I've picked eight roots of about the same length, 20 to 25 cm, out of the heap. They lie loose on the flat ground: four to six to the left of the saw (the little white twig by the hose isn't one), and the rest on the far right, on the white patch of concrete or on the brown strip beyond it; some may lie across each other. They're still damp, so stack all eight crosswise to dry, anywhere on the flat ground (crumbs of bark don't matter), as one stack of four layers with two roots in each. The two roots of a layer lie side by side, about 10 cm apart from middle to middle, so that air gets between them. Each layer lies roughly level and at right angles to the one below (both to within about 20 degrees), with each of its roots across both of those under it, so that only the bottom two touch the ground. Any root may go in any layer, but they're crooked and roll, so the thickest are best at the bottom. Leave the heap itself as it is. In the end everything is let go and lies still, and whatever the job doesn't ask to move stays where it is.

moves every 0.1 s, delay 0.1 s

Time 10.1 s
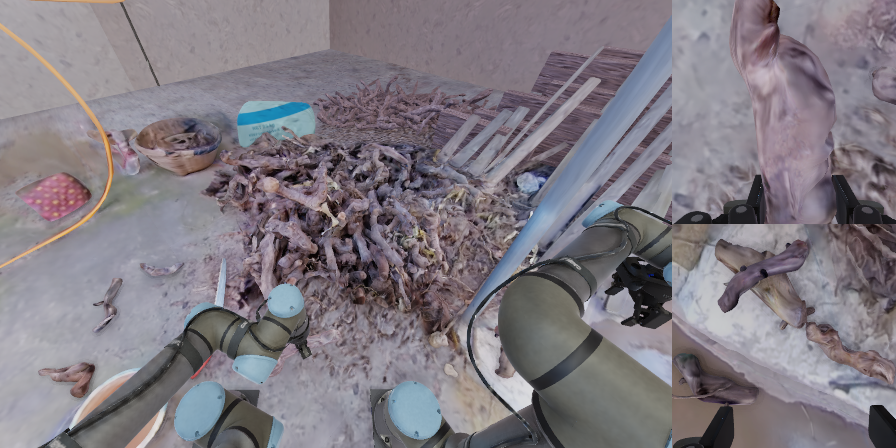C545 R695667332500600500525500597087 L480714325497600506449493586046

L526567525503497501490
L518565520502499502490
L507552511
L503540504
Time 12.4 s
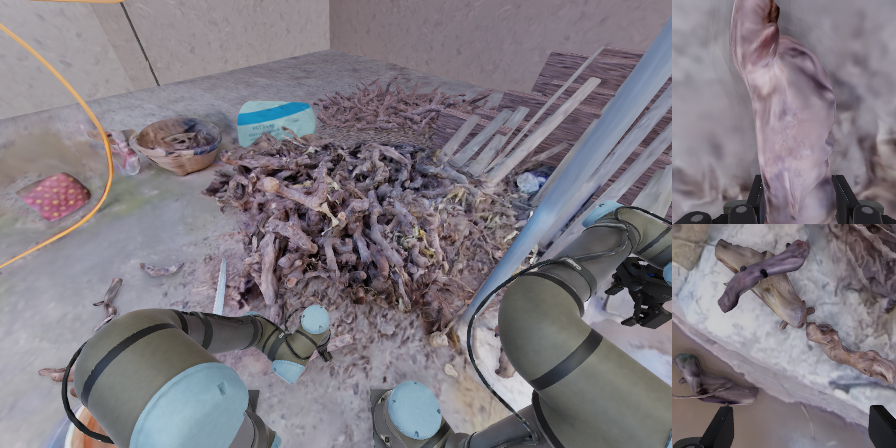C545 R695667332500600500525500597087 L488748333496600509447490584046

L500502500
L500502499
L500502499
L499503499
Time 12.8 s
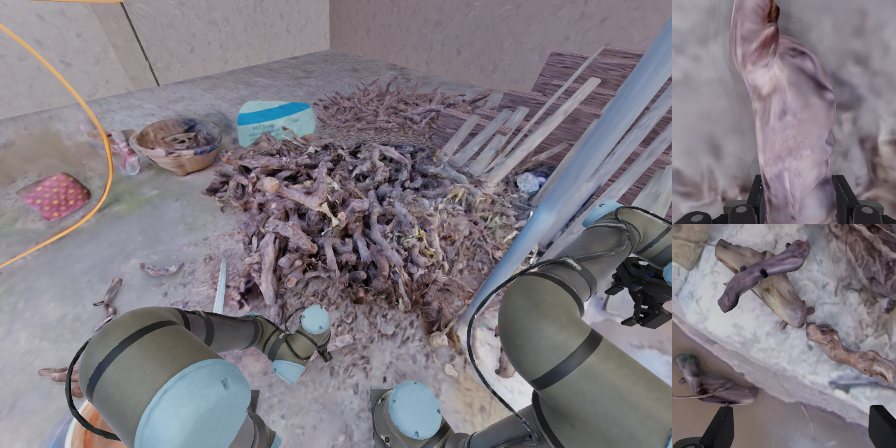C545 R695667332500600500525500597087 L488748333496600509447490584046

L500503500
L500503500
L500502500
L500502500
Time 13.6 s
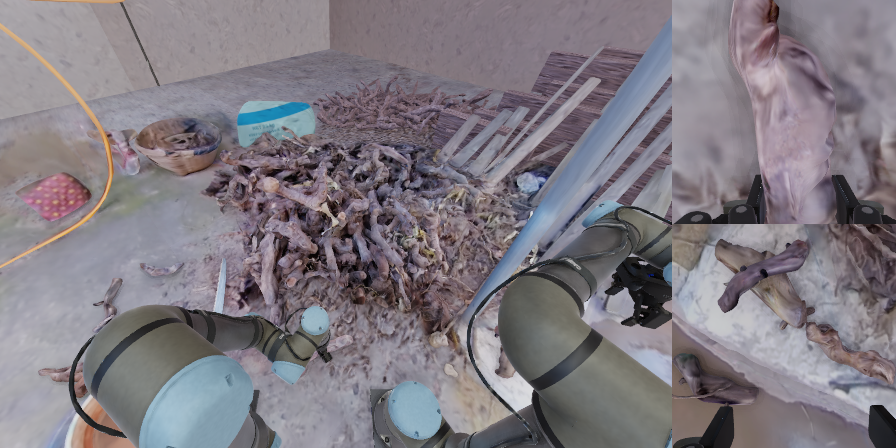C545 R695667332500600500525500597087 L488749333496600509446490584046

L500497499
hold
hold
L500500500500500500514
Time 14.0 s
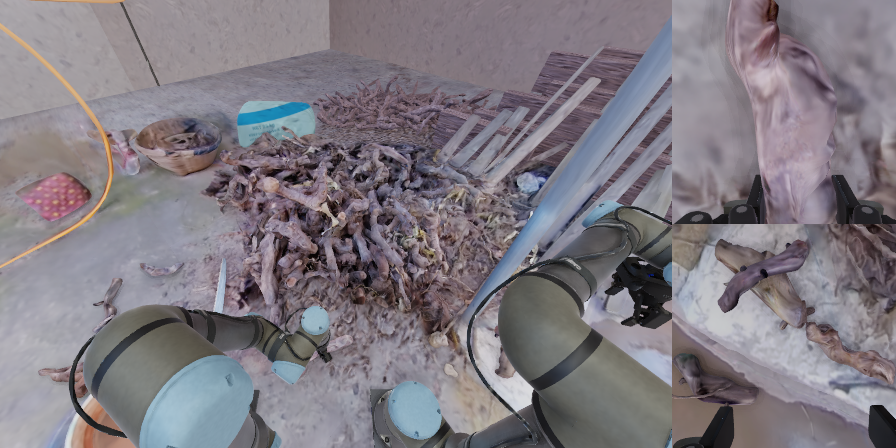C545 R695667332500600500525500597087 L487749333496600509446491584045

L500499500500500500514
L500499500500500500514
L500499500500500500509
L500493500
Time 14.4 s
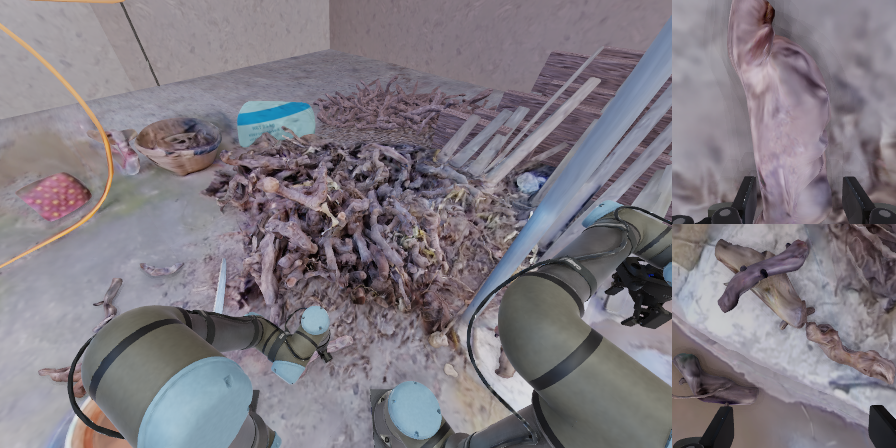C545 R695667332500600500525500597087 L487748333496600509446491584059

L501485499
L502470498
L502461496
L505448497
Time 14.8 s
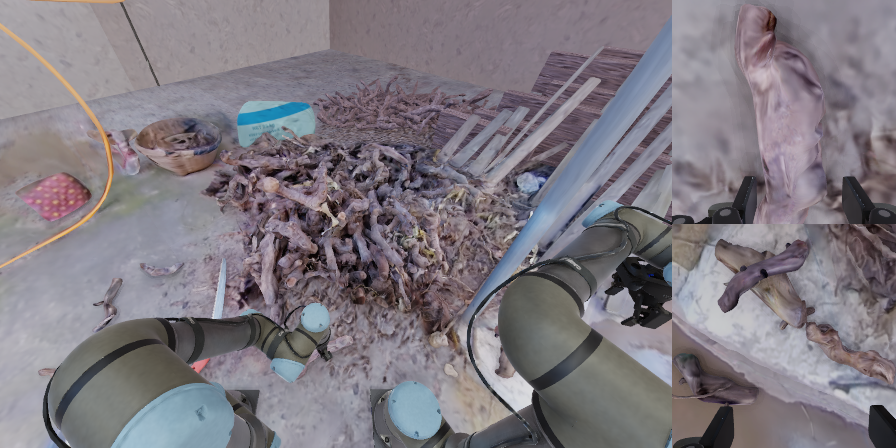C545 R695667332500600500525500597087 L488740332496600509447491584059

L509441498499500499500
L514441501498500499500
L515447503497500498500
L514460503
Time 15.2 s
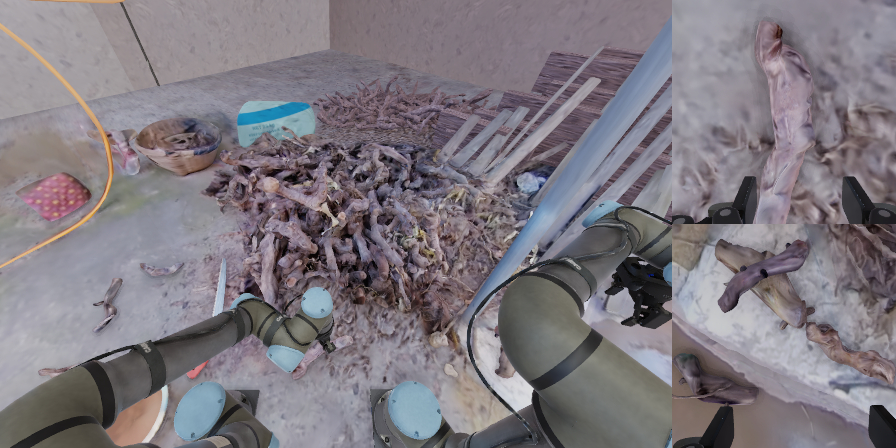C545 R695667332500600500525500597087 L492719332497600506446493584059

L512468503498500499500
L506484501
L502493501
hold
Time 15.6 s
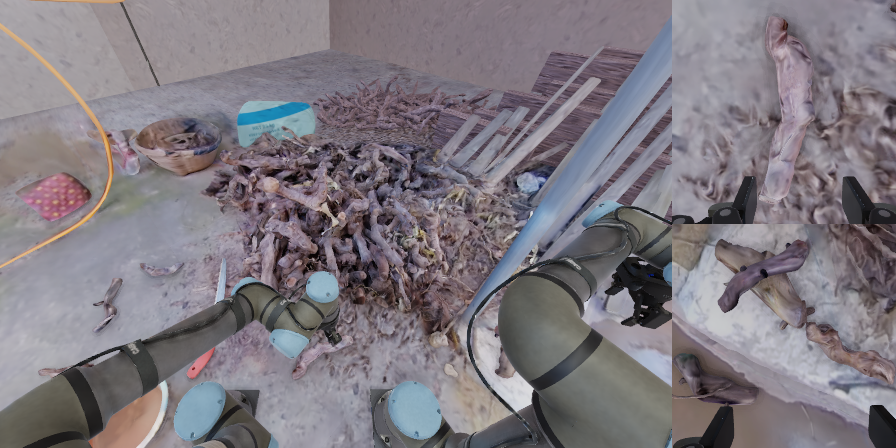C545 R695667332500600500525500597087 L495711333498600505446495584059

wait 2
L489496494499495500507
L479492490498490500507
L460484484497481500507
L448479481497477500500
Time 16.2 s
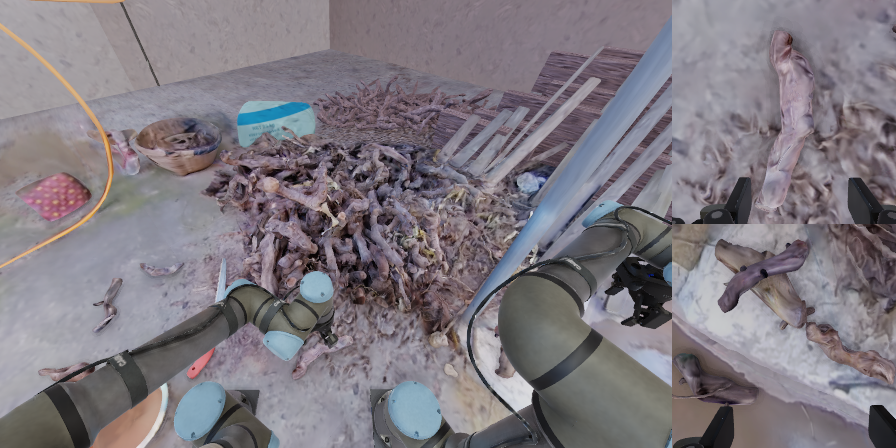C545 R695667332500600500525500597087 L488709330498600502438497578066

L434474481498472501500
L429474484498471501500
L425475491500470501500
L424476496501472501500
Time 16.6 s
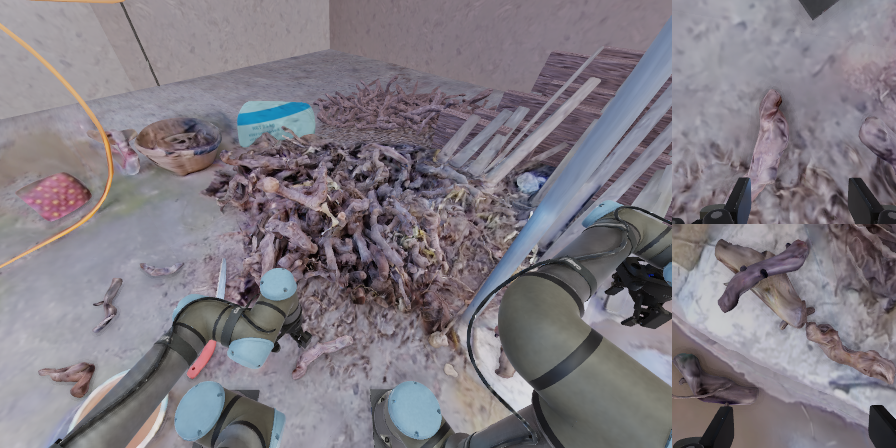C545 R695667332500600500525500597087 L463699324496600499414498551066

L426480503502474501500
L428482507502476500500
L430485512503477500500
L429486515504477499500
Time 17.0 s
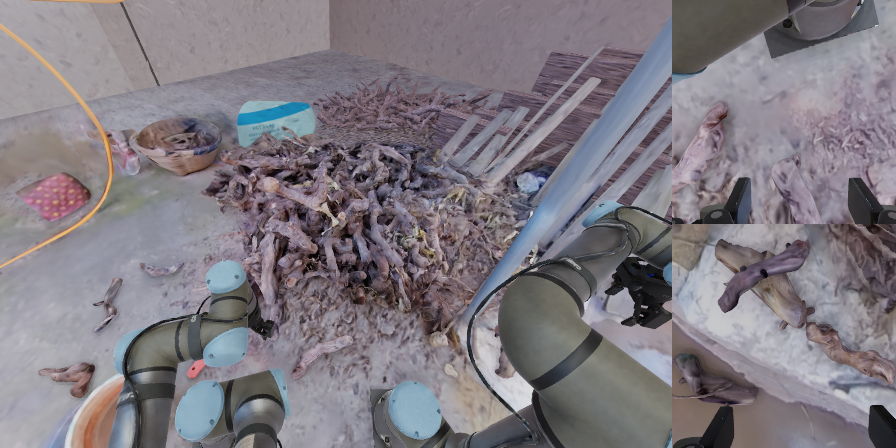C545 R695667332500600500525500597087 L433692327496600501402496517066

L427490520503476499500
L425491523503476498500
L425496528502476497500
L425498530502476497500
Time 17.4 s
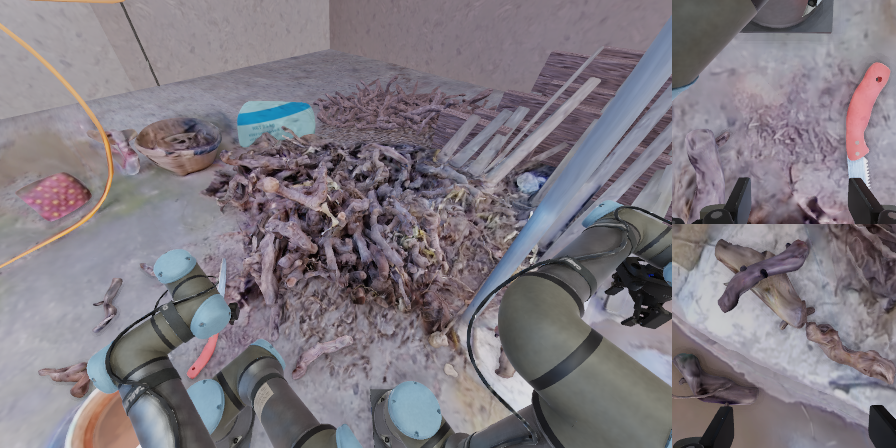C545 R695667332500600500525500597087 L406689336498600503401499487066

L427503534501475497500
L427504536500475497500
L429508539500475497500
L430509540501476497500
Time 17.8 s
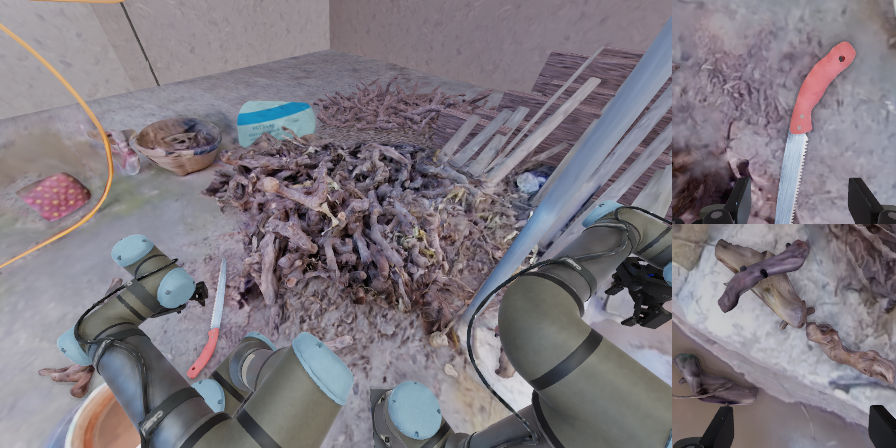C545 R695667332500600500525500597087 L379691349501600504410502456066

L433512542501476498500
L433513544501475499500
L435516547501475500500
L436517548502475500500
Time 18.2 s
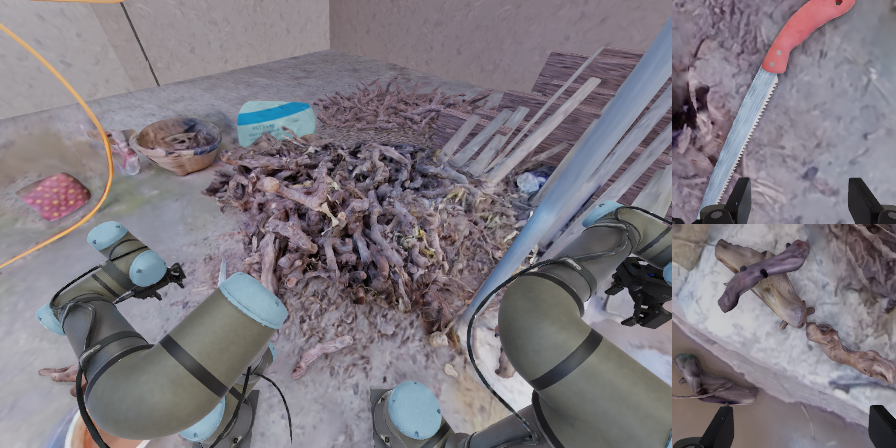C545 R695667332500600500525500597087 L358696364501600505426504433066

L438518548502475500500
L438519549502475500500
L439521549502475500500
L439522550502475499500
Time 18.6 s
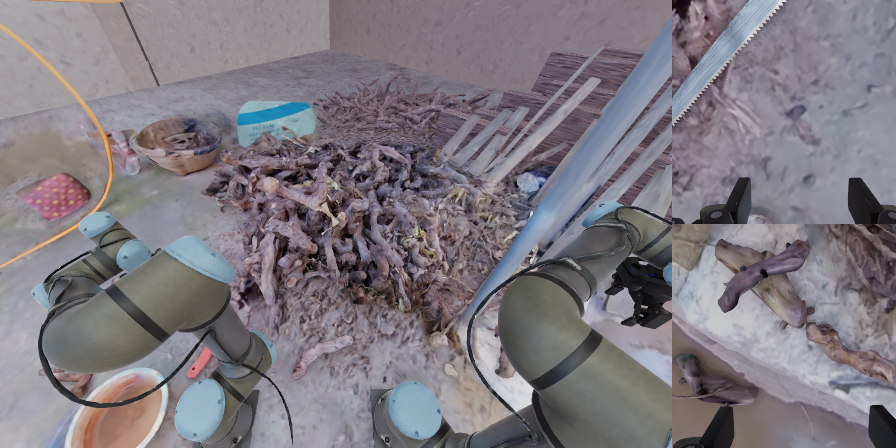C545 R695667332500600500525500597087 L333704384498600508454507412066

L440524549502474498500
L440525549502474498500
L442530548501474497500
L443532547501475497500
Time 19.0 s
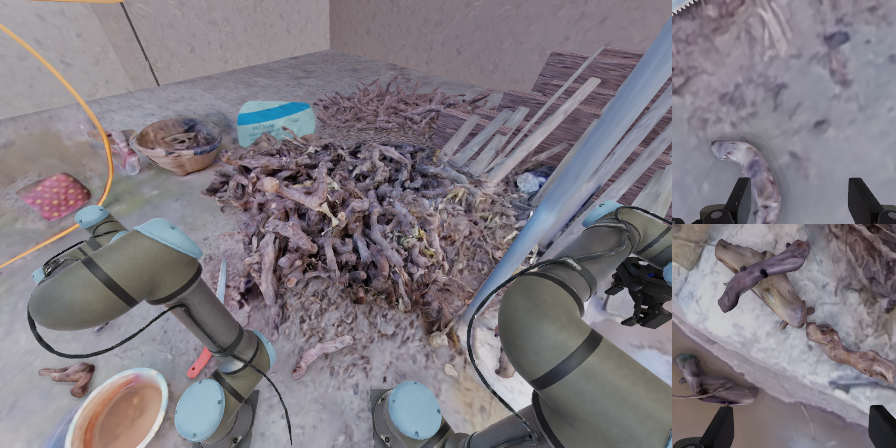C545 R695667332500600500525500597087 L313711399498599510481509402066

L453537539501479497500
L462539532501483497500
L479536520500490498500
L489532512500495499500
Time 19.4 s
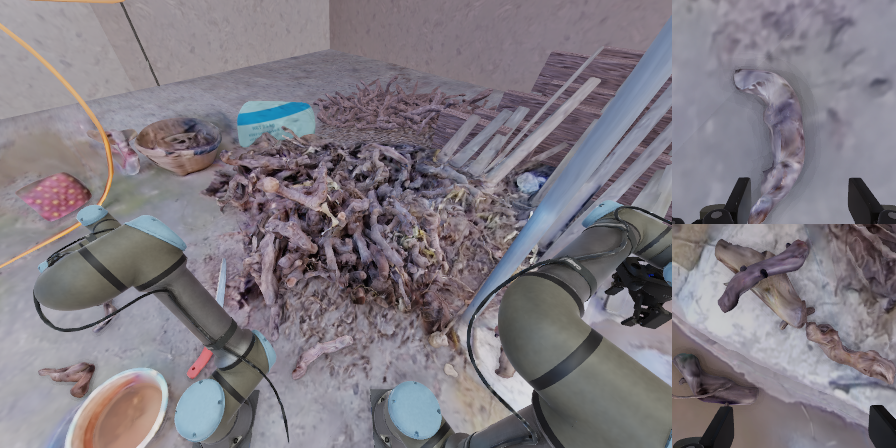C545 R695667332500600500525500597087 L298725412499599510504510401066

L499519504
L500509501
hold
hold
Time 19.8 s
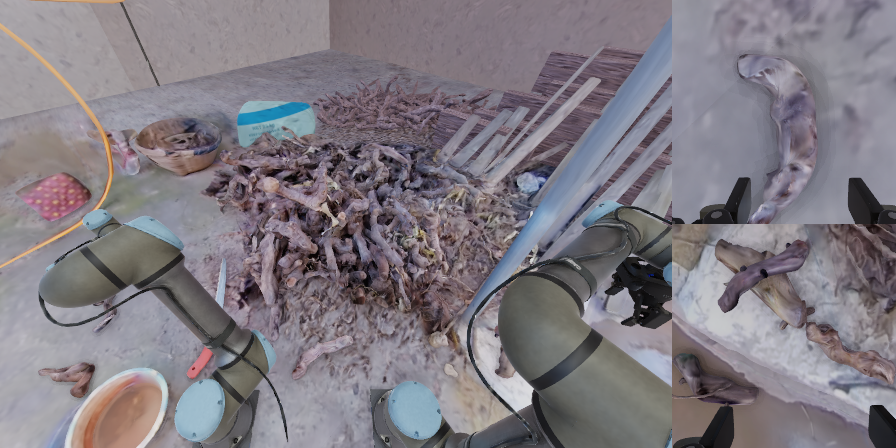C545 R695667332500600500525500597087 L298730413499599510505510401066

hold
L502510501
L503518502
L503530503500500499500
L502534503
L502536503
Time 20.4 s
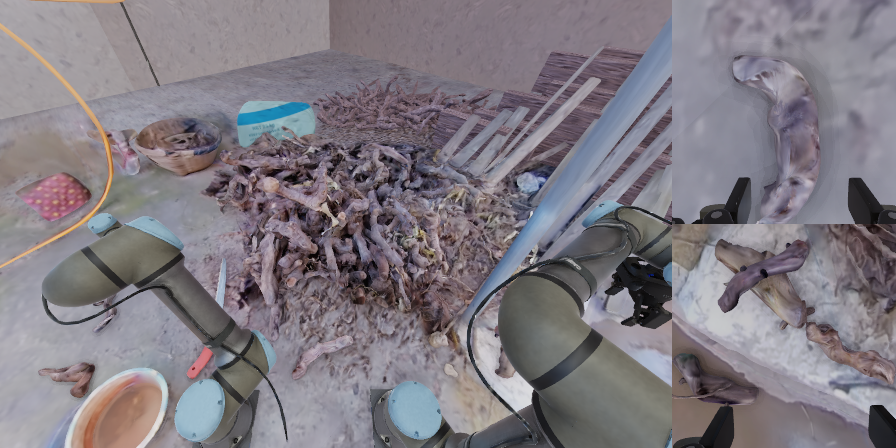C545 R695667332500600500525500597087 L299739413500599510505510401066

L501532503
L501525503
L500519502
L501510501
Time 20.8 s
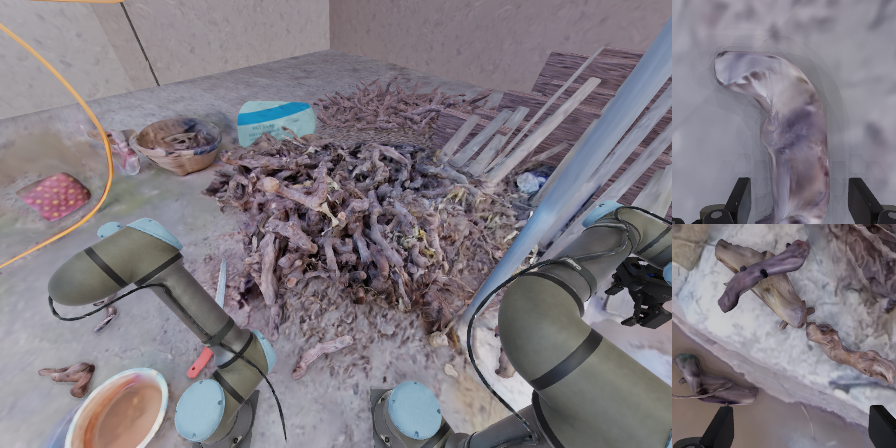C545 R695667332500600500525500597087 L299748414500599510505510401066

L500505500
hold
hold
hold
L500501500499500500460
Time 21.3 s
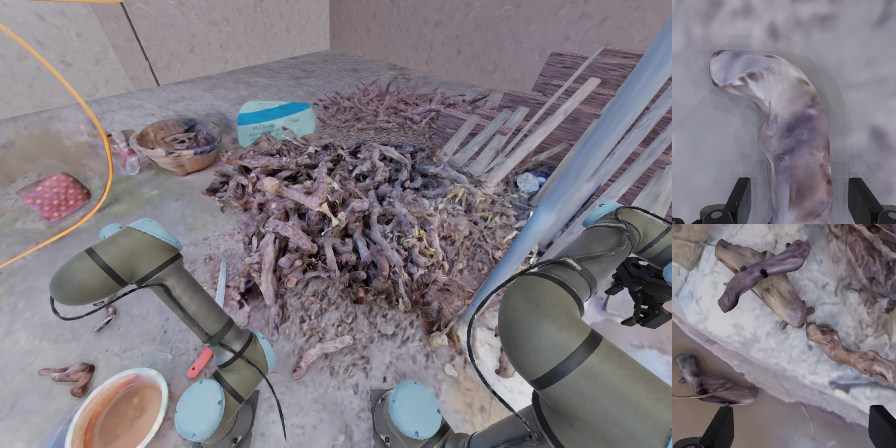C545 R695667332500600500525500597087 L299748414500599510505510401066

L500500500499500500460
L500499501500500500460
L500499501500500500460
L500499500500500500460
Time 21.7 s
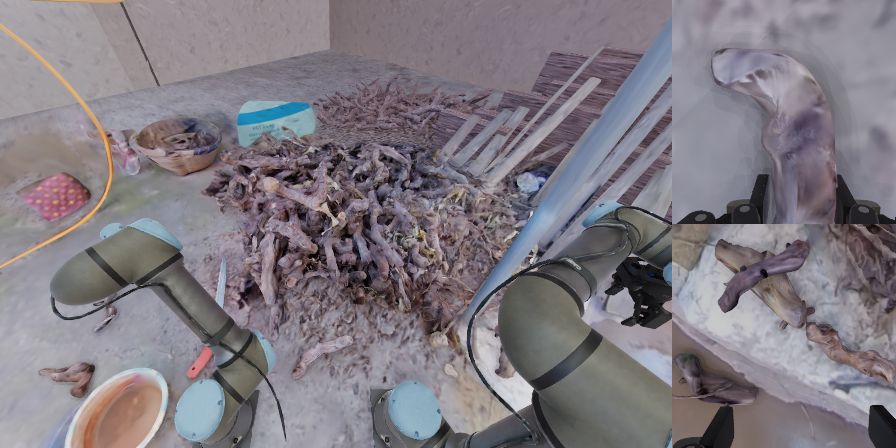C545 R695667332500600500525500597087 L299748414500599510505510401043

L500499500500500500460
L500499500500500500460
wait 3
L500486500
L500473500
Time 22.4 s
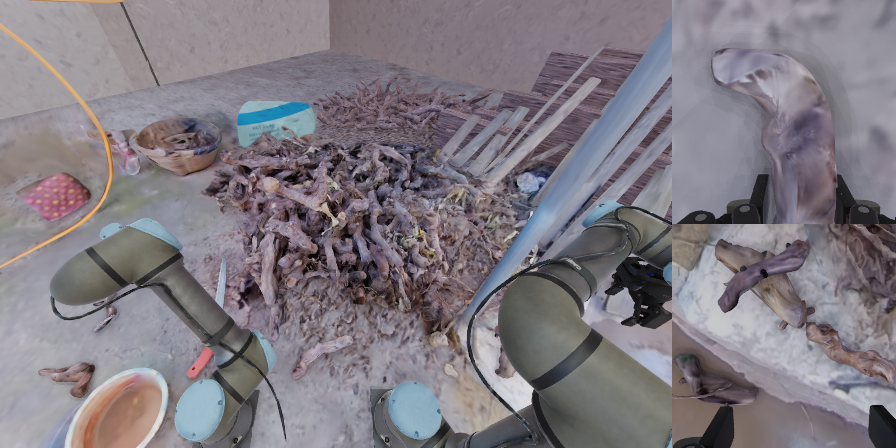C545 R695667332500600500525500597087 L299746414500600510505510401043

L502457499500501500490
L505452497500502500490
L520447487501508501490
L532445478501513501490
